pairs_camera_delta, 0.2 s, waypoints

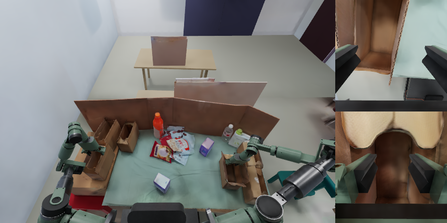R 478 390 1148, 2 51 86, 100 7 -7, 44. L -485 294 1060, 1 66 76, 100 -4 2, 75. Camera 1254, -1 -67 -75

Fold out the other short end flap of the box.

R: position x=+2 y=-3 z=+11 rotation rx=+0.0 ry=-0.3 rz=-0.4 grip=+2 | L: position x=+2 y=+1 z=+0
